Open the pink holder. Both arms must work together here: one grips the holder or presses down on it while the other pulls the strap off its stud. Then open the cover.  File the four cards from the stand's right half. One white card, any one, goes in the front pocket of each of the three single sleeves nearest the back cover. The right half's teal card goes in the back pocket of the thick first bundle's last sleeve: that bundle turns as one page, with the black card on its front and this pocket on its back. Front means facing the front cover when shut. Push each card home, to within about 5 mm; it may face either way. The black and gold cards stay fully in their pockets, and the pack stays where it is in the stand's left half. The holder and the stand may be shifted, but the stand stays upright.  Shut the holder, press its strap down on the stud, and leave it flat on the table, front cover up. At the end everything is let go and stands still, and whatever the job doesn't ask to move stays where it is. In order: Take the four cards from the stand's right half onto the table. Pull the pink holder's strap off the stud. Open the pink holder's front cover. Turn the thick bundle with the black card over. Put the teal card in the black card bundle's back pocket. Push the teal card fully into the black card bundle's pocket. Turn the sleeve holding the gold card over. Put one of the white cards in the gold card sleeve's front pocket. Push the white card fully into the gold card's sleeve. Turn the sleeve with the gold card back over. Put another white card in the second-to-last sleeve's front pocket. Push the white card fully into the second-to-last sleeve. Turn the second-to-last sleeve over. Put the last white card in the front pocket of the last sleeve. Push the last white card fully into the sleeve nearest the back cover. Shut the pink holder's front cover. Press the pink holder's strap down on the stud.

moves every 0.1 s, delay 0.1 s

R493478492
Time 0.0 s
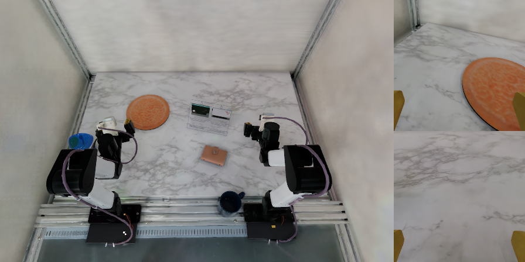C560 R572725389504546589600501495093 L411713384485520597597487518093

R487456485
R472444482497494493493
R464444485493489488493
R461470491485485481487
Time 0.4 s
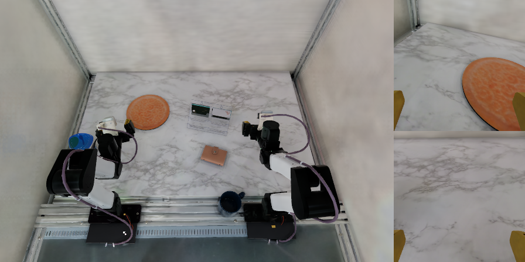C560 R565712385500544590600499501089 L411713384485520597597487518093

R463494491480482475490
R465507490478481471486
R465509491479479470491
R465505494481478470487
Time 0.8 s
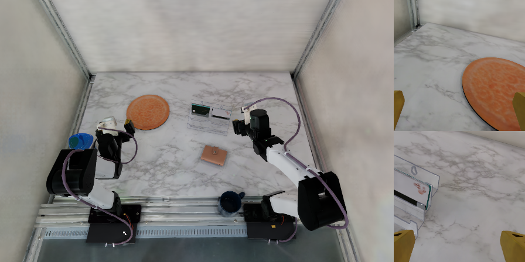C560 R550707384491558581595481524072 L411713384485520597597487518093

R465501495483478470491
R465499496483478470486
R465499495483477470490
R467499495483477470486
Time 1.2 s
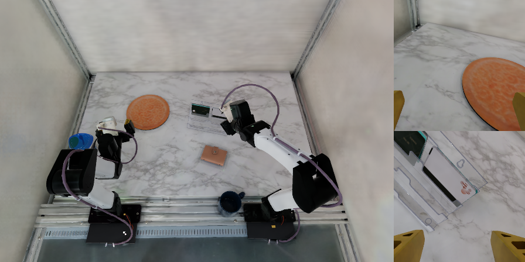C560 R535707384490573568578464551055 L411713384485520597597487518093

R469500493483477470491
R469501492483477470487
R469501491483476470491
R470501490482476469486
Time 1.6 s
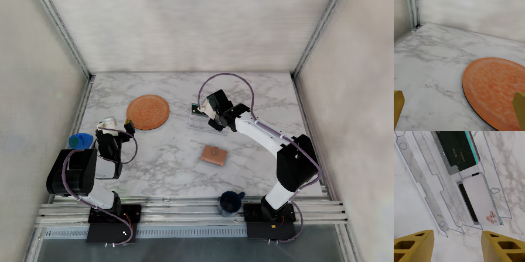C560 R520707385494584554552457574038 L411713384485520597597487518093

R472501489482476468491
R487501488486483475495
R503502487490490482500
R516500487494496488500
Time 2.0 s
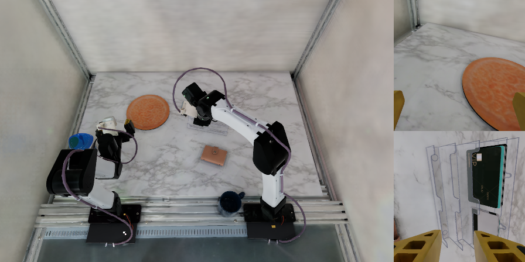C560 R507708385502590543524458588027 L411713384485520597597487518093

R515497493496499492500
R510496497498500494500
R508495499499500495500
R507496500500500496500
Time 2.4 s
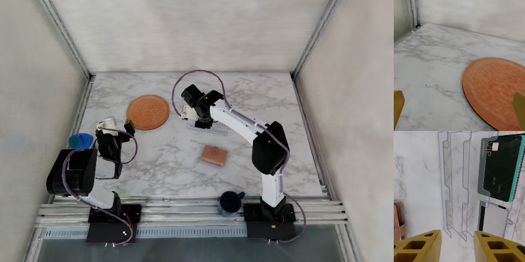C560 R509708382506592539519460590027 L411713384485520597597487518093

R505499500
R503501500
hold
hold
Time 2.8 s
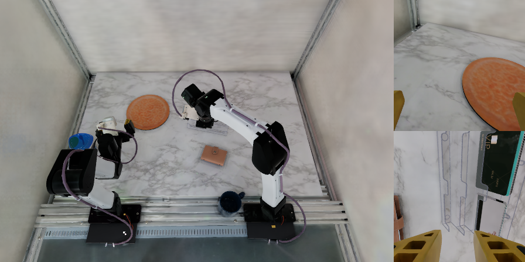C560 R510707382509592539518460590027 L411713384485520597597487518093

hold
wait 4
R510503511498501502500
R520506521496501502500
R522507523495501502500
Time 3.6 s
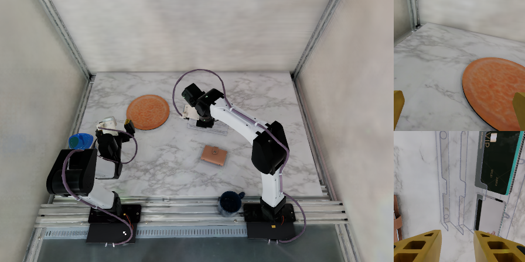C560 R512707384510592538518460590027 L411713384485520597597487518093

R522508523493500503500
R516508519492498503500
R513508516492497504500
R508507508493497503500
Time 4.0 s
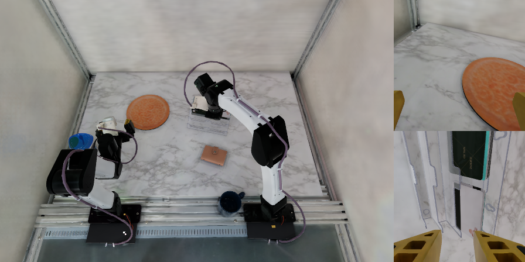C560 R521709394511593535523463590027 L411713384485520597597487518093

R506507504494497503500
R503506502494497503500
R503505504494497503500
R505506504494498503500
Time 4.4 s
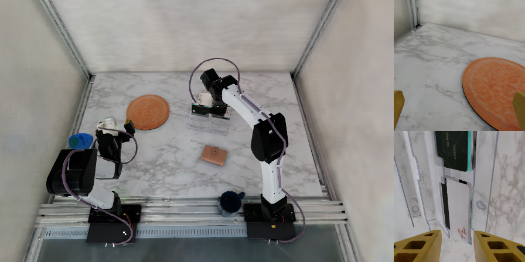C560 R525710398510594532523467592027 L411713384485520597597487518093

R504506502495498503500
R502506500495498503500
R500505500495498503500
R500504501495498503500
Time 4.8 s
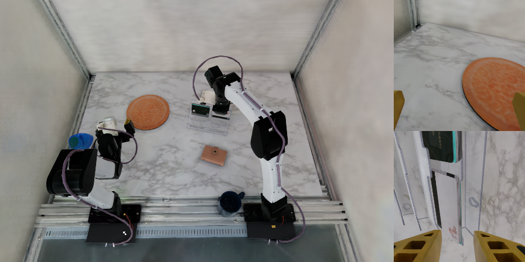C560 R528711401510595530523469592027 L411713384485520597597487518093

R501505500495498503500
R500504497496498503500
R498504495496498503500
R495503494497498503500
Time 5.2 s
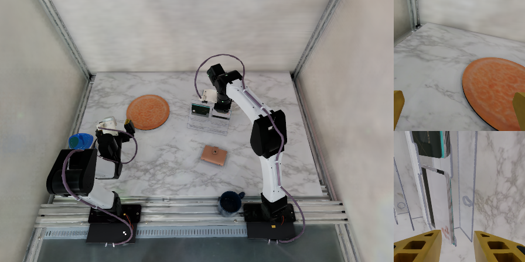C560 R530711403510595528523470593027 L411713384485520597597487518093

R495503494497499503500
R495503494497499502500
R495503494497499502500
R496503495497499502500
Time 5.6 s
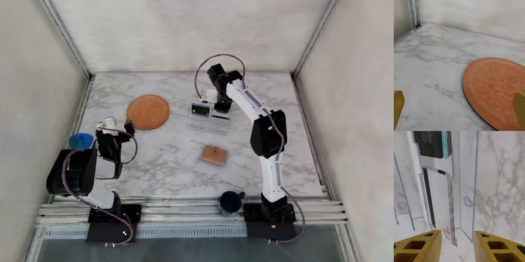C560 R530712402509596528523471593027 L411713384485520597597487518093

R497503496
R497502498
R499502499
hold
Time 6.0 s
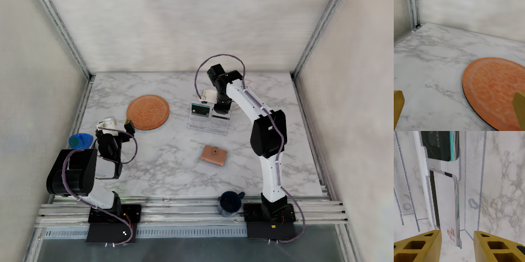C560 R529712401507596526523473594027 L411713384485520597597487518093

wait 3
R499507501
R498512502
R498515502
R499518500
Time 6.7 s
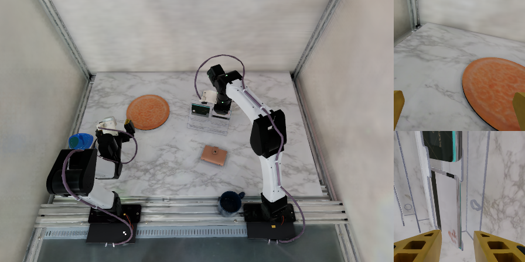C560 R529713401507597525523474594027 L411713384485520597597487518093

R498518500
R498515501500500501500
R497511500500501501500
R496507498499501502500
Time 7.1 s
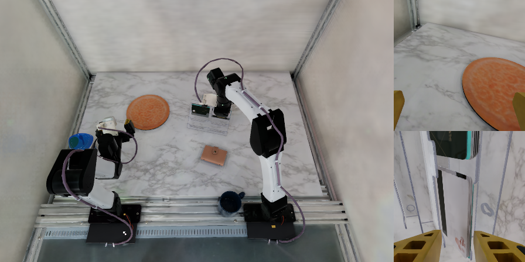C560 R529717400508597522522476595027 L411713384485520597597487518093

R496506495498500502500
R496506495
R497506495495501502500
R497506495493501502500
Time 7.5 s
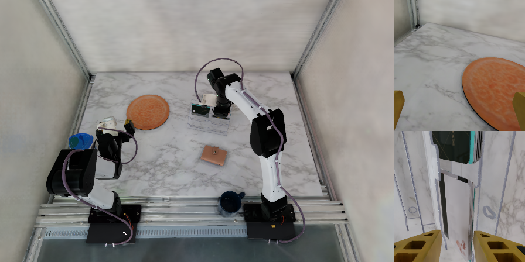C560 R529717400507597522522477595027 L411713384485520597597487518093

R498505496494501502491
R499501496496501501491
R500498495498501501494
R500497497
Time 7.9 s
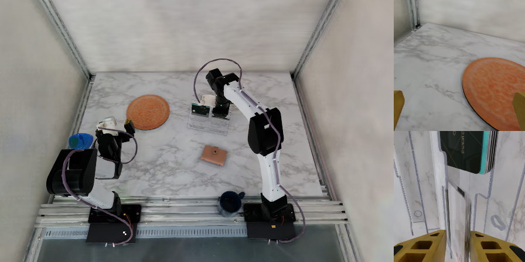C560 R527719399505598517522482596018 L411713384485520597597487518093

R500498499
R500498499
R500497500500501501492
R500497500500501500492
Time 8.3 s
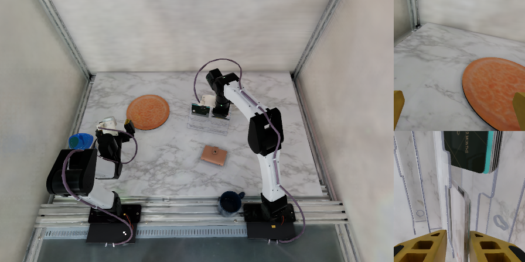C560 R527719398505599516522483596016 L411713384485520597597487518093

R500498500
hold
hold
hold
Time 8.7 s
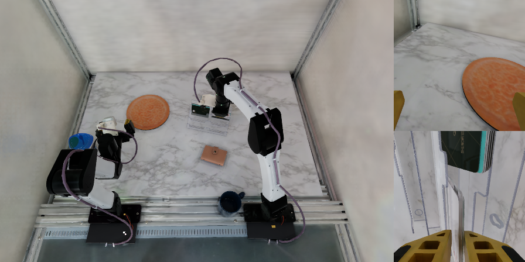C560 R527718398505599516523483596010 L411713384485520597597487518093

R500500500500500500491
R500500500500500500491
hold
hold
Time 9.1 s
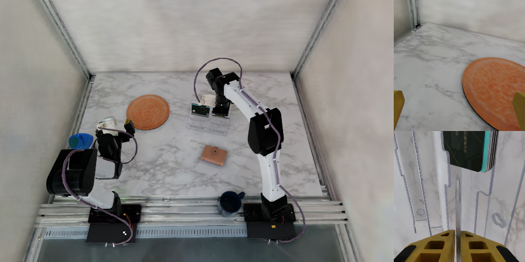C560 R527718398505599516523484596004 L411713384485520597597487518093

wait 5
R500491498506500499497
R499481496513500497497
R498474490518500495497
R498466487523500494497
R496464489522500496497
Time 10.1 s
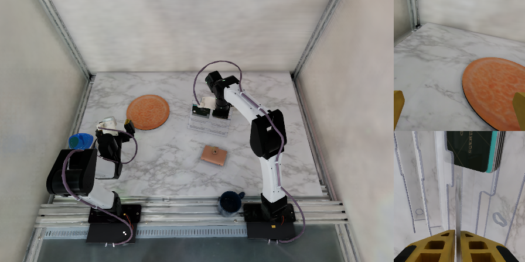C560 R528718395508598521522478595003 L411713384485520597597487518093

R496467494519500499497
R497475499515501500497
R500482499512502500497
R499485497510502499497
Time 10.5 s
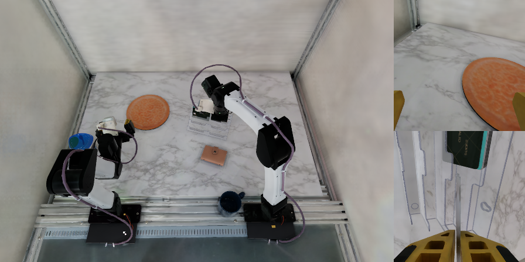C560 R526712390510594532520467592003 L411713384485520597597487518093

R498483496510501500497
R498481496510500500497
R499481496509500501497
R500483499509501501497
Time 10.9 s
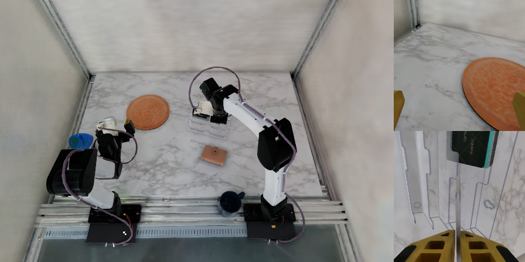C560 R526711388512593534520464591003 L411713384485520597597487518093

R500485501508501501497
R500487502508501500497
R500487502507500501497
R500487502507500501498
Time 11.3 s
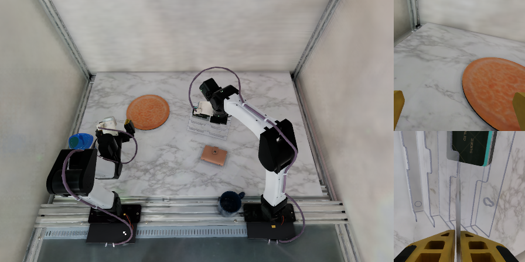C560 R525710388512593535521463591003 L411713384485520597597487518093

R500487502507500501497
R500487502507500501498
R499490502505500501498
R499496502
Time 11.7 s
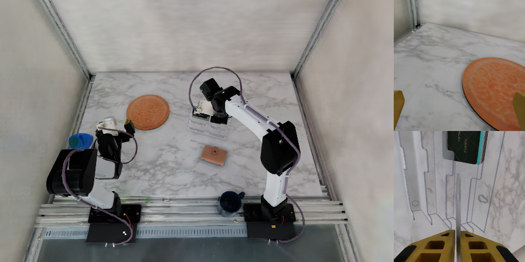C560 R526707388511591539521459589003 L411713384485520597597487518093

hold
R500503500
R500503499
R500503499
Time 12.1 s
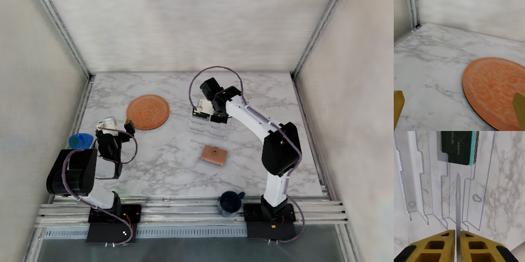C560 R525706389511590542521457588003 L411713384485520597597487518093

R500502499
R500502500
R500502500
R500502500
R500502499
R500502500
R500502499
R500502500
hold
R500502499
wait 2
R510501482 L528494498
R521501465 L555488496
R535499454501504499498 L576483494499500500500
R540487457506509500498 L570478494499495500500
R546485475510519499498 L562483497494492502493
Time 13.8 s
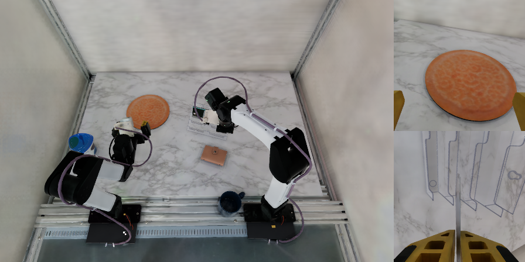C560 R534711376515592536521462590003 L434710383496520598599487507093

R553492487511527495498 L559492497488493504493
R559500495510533493498 L556503497481497506488
R566504496510537491498 L553512496476502509492
R562502497511538491498 L547524496472505511488
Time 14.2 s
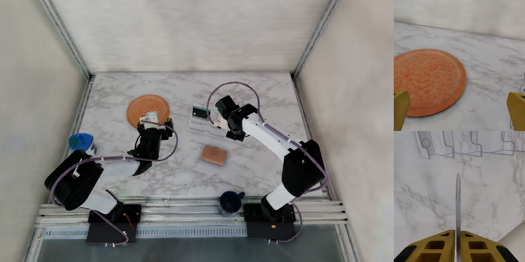C560 R548711370528589537539455580003 L460703383501527596599487503081

R555500497512538490498 L544534495469508514492
R543503497511538489498 L544537493468511514487
R536509496509538488498 L547536492467514513492
R529516495506538487498 L549533490468516511488
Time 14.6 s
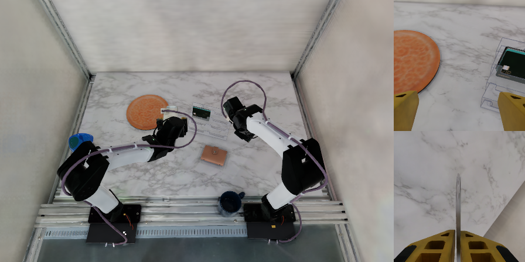C560 R561713371546582533560444557003 L477707385507549587600495495066

R524513497507539488498 L550531489468517511492
R520508500509540488498 L550533487467517511487
R518507500510540487498 L551533486467517511491
R518508496508540486498 L539538484473514510493
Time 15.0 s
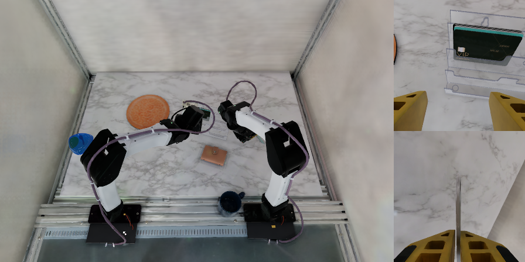C560 R565721372562577517571436530003 L496713387516571569598498479050

R519509493507539486498 L527542481479510509500
R518501491504528488498 L515545481485506508500
R516493490501518491498 L513542486490503506500
R513488489499509493498 L509527492494501503500
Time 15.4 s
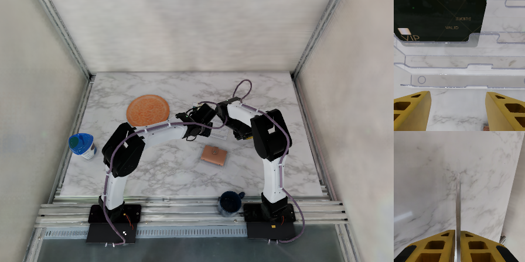C560 R567727373570571500571430500003 L506724384517583553595499470046

R511487492497505494498 L505513496497500502500
R511489493496503494498 L504503500
R510490494495502494498 L503500500
R509492494495501495498 L503500501
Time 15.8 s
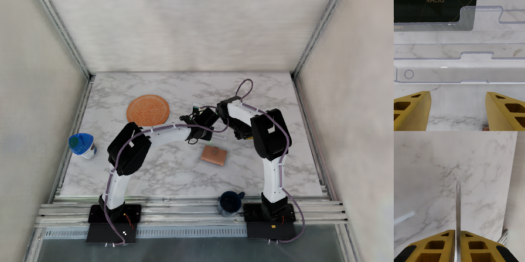C560 R568726372571570498570429494003 L507729382516585550595500469046

R508495494495500496498 L503501500
R505497495496499497498 L502502500
R503498497497499498498 L500505498
R501500498 L498505498
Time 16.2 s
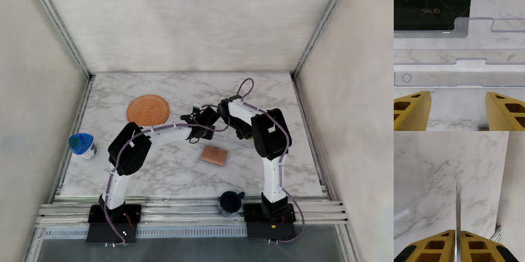C560 R570724371574567495567426496003 L509728383517584551595499469046

L497503498
L497501499
hold
hold
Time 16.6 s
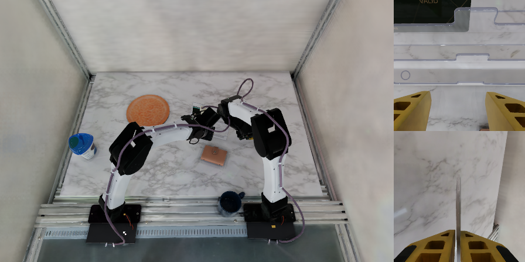C560 R570724371574567494566425497003 L508730382516585550595500469046

hold
L503504496501500500470
L507509491501500499470
L507515491501500500480
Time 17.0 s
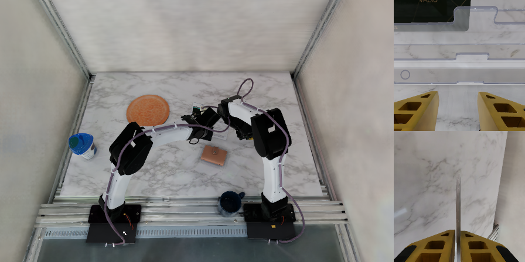C560 R570724371574567494566425497003 L509730382516585550595500469024

L504521494501499500495
L501521504
L499517511
L499510512
